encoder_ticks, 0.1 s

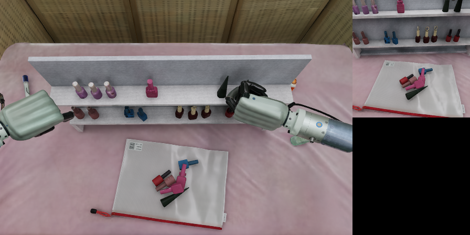R joints 61 -72 -16 -44 -109 88 -34, 526 -187 282, 70 10 -71, -12 99 2, 14, tips -26 97 109, -47 116 132, -43 80 86, -55 81 70, -70 83 57. L joints -60 -42 14 -84 108 62 -13, 434 272 251, 7 -10 -99, 54 -83 12, 24, tips 5 94 116, 22 120 139, 25 80 89, 38 82 73, 54 83 61. Camera 222 -27 857, 36 1 -93, 2 -100 0
2746,1233,1862,1549,812,3051,1662,14,-26,97,109,-47,116,132,-43,80,86,-55,81,70,-70,83,57,1369,1565,2208,1092,3280,2756,1900,24,5,94,116,22,120,139,25,80,89,38,82,73,54,83,61

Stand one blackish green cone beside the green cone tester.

2743,1220,1864,1565,815,3052,1665,0,-26,97,109,-47,116,132,-43,80,86,-55,81,70,-70,83,57,1369,1565,2208,1092,3280,2756,1900,31,5,95,116,22,119,139,25,80,89,38,82,73,54,83,61
